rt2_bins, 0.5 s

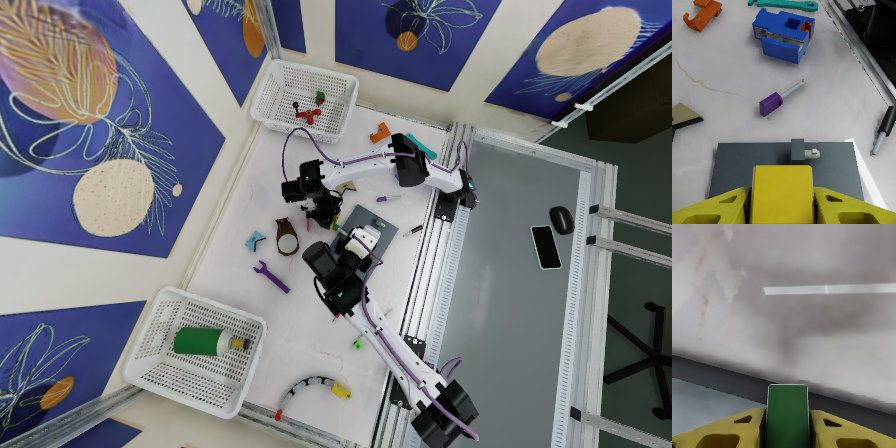R 371 -60 41, -32 33 -89, -23 -94 -26, 14. L 257 -28 185, -23 -84 -49, -97 26 0, 22. Camera 293 115 847, 8 -22 -97, -95 -31 -1

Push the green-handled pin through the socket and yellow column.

0 130 127 128 128 127 128 255 128 128 128 128 128 128 255
